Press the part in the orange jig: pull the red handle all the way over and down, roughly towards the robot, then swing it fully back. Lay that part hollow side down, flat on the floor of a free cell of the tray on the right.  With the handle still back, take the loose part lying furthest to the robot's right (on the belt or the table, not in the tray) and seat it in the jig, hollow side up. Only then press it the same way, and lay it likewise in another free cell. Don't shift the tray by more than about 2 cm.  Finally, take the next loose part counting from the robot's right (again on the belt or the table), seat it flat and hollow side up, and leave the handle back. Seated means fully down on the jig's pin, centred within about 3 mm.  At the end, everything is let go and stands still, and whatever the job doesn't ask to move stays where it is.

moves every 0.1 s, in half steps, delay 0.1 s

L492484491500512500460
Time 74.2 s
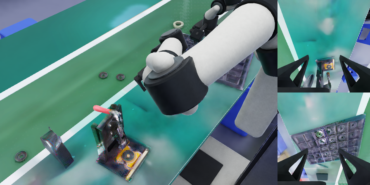C547 R569654465502600498425503566089e644566472 L512655395505600497575495434089e514564320

R503502506 L492468483500526500460
R503502506 L473446467500536506470
R503502506 L473434462501544504490
R501502504 L469430458501546504500e565422455
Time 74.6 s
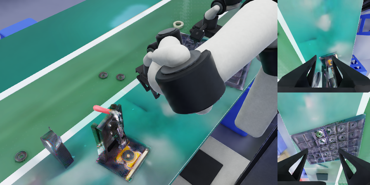C547 R569654465502600498425503566089e644566472 L509647391503600498556497417044e520556314

R501502504 L465432456499546504500e567434462
L455428457499544507500
L455428460501544507500
L461438455500544506500
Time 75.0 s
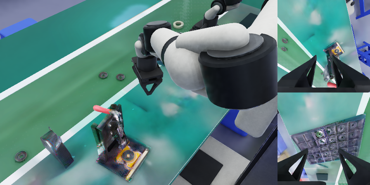C547 R569654465502600498425503566089e644566472 L502633384501600499523499403044e531545307

L458442452500544506500
L453446450500546506500
L451450448500546506500
L449462446501550504500
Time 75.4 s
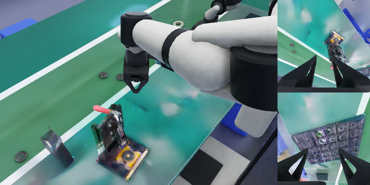C547 R569654465502600498425503566089e644566472 L493622373497600499488499401044e536542304

L448470448504552504500
L448482445501550504500
L452492443500550503500
L462500456501532499500
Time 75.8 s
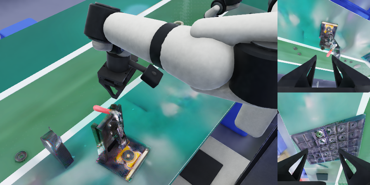C547 R569654465502600498425503566089e644566472 L481616361492600503453499412044e536541304

L473504467500512497500
L490506487
hold
L506502506
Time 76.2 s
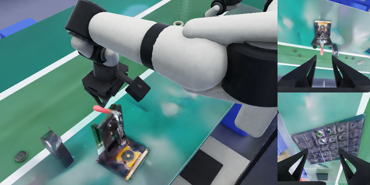C547 R569654465502600498425503566089e644566472 L477617356492600503449498414044e534542305

L504502504
L504502504
L504502504
hold
hold
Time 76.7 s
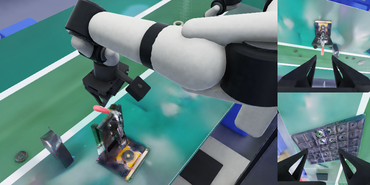C547 R569654465502600498425503566089e644566472 L477617357493600503448499414044e532543306

hold
L483512517501500499495
L466524531501500499495
L453552544500502500495
L445572547500502500495
L463582534501500499495
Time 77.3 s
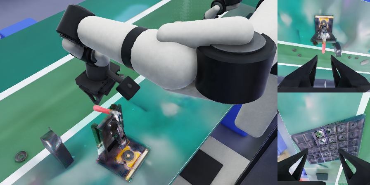C547 R569654465502600498425503566089e644566472 L469625364494600504447500415035e525547310

L486584517499500499495
L496564504
L499548501
L499526501501498501495
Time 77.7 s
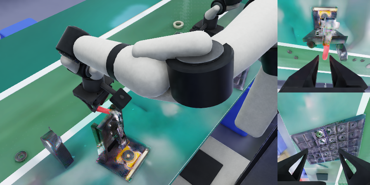C547 R569654465502600498425503566089e644566472 L466638366494600503447500415030e519553314

L500510500500498500495
hold
hold
hold
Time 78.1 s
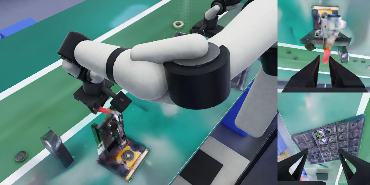C547 R569654465502600498425503566089e644566472 L466639366494600504448500415025e519554314

hold
L499500501501500501495
L497500500501500501495
L499500499500500500495
L500502500500500500495
L500500500500500500495
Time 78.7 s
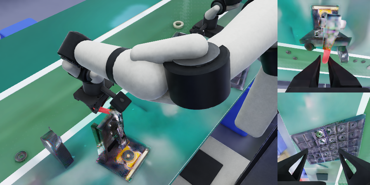C547 R569654465502600498425503566089e644566472 L466639366494600503448499415017e519554314

L500500500500500500495
L501500501500500500495
L501500501500500500495
L501500501500500500495
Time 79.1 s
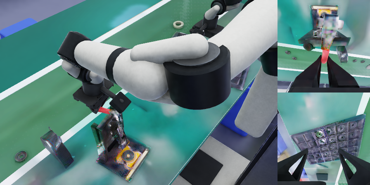C547 R569654465502600498425503566089e644566472 L466639366493600503448499415015e519554314

L500488503501500501508
L500476503
L504460501504502504500
L510446501506502506500
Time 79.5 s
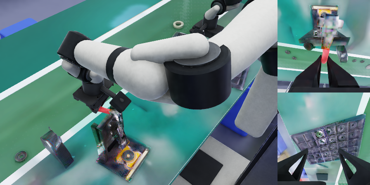C547 R569654465502600498425503566089e644566472 L466637366492600503448499415015e520552313

L517444497507502507500
L518446493507502507500
L527452490506500506500
L531456486506500506500
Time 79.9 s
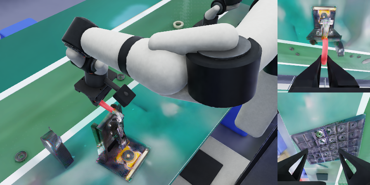C547 R569654465502600498425503566089e644566472 L469627364487599507448499415015e527546309

L537462483506500506500
L540466480506502506500
L542474477506502506500
L547480476506500506500
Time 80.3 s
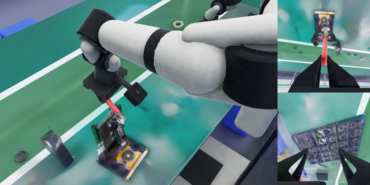C547 R569654465502600498425503566089e644566472 L476620360482598510448499415015e537541303

L548488475506500506500
L547494473506502506500
L547502473506500506500
L547508473506500506500
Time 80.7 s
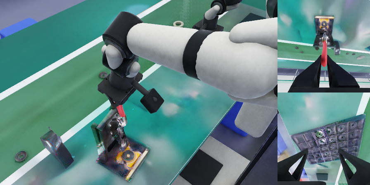C547 R569654465502600498425503566089e644566472 L485620355477596513448499415015e549538298

L545516472504500504500
L542522475504500504500
L538528476504500507500
L537532477504500507500
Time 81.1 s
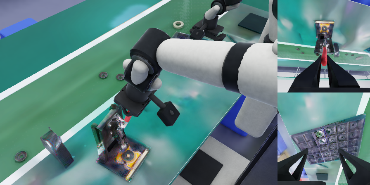C547 R569654465502600498425503566089e644566472 L492624350473595516448499415016e560537296

L531538480504500504500
L528542483504500504500
L523548486503500506500e518520490
L518550487501500504500e510522490
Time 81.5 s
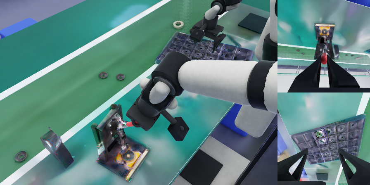C547 R569654465502600498425503566089e644566472 L498633347468593519448500415016e565538294

L506550494501502504500
L500552500503502506500
L496544501
L494534503503502503500
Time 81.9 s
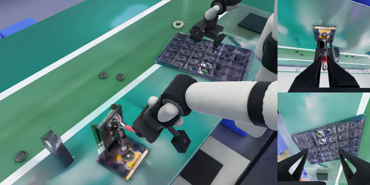C547 R569654465502600498425503566089e644566472 L498642347464591521449500414015e564541294

L496520501
L500510500
L501504499
L501504499
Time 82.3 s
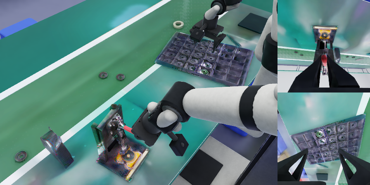C547 R569654465502600498425503566089e644566472 L497644347463590523448500414015e561541294

L501504499
L501504499
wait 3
L500506500500500503500
L499508501503500506500
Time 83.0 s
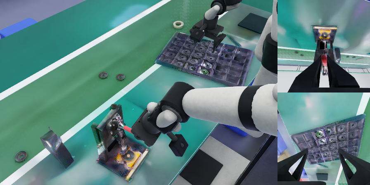C547 R569654465502600498425503566089e644566472 L497645347463590523448500415015e561541294

L499508501
L499506501501500504500
L500500500500500500500
L500500500500500500500
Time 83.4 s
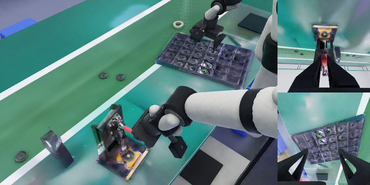C547 R569654465502600498425503566089e644566472 L497645347460588524448500415016e561541294

hold
hold
hold
L504490496
L509478492499498499500
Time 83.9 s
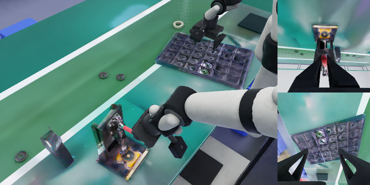C547 R569654465502600498425503566089e644566472 L497645347460588524447500415016e563541294

L510460493
L507448493
L499442499
L492440503
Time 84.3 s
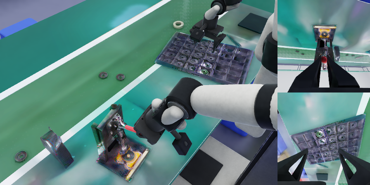C547 R569654465502600498425503566089e644566472 L499638346463590523447500415015e568541293

L482442510e523512489
L473442515e510514490
L469450517
L466460517501500507500
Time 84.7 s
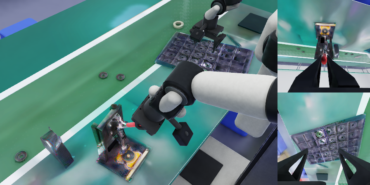C547 R569654465502600498425503566089e644566472 L497629347464590523448501414015e571542292

L477474511500500506500
L486482508500500506500
L487486504500500506514
L487486504500500506511
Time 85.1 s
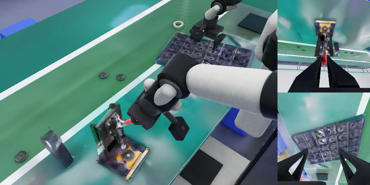C547 R569654465502600498425503566089e644566472 L495627348464590523448501415020e570541292

L489488503500500506505
L490490501
L492494500
L494496500
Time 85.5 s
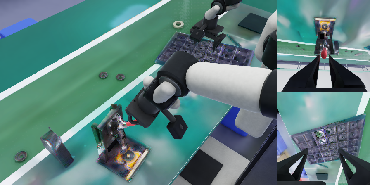C547 R569654465502600498425503566089e644566472 L494626349462590523448500415026e571542292

L516510490501500504500
L534522480504500507500
L550530473507500504500
L542522472507498507500e576538489
